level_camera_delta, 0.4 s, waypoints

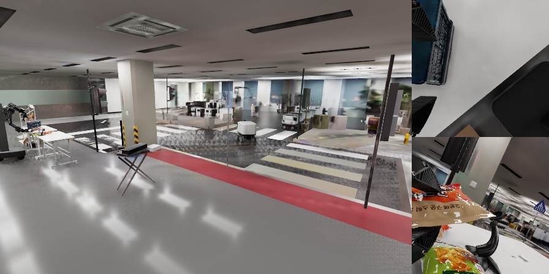R -4426 1008 5312, 96 -2 27, 13 91 -40, 47. L -5132 878 5986, 14 99 -7, -97 13 -20, 79. Camera 1100, 0 22 98, 100 0 0

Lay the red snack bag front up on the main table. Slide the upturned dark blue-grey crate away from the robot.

R500500500500500500495 L410402520521459472501
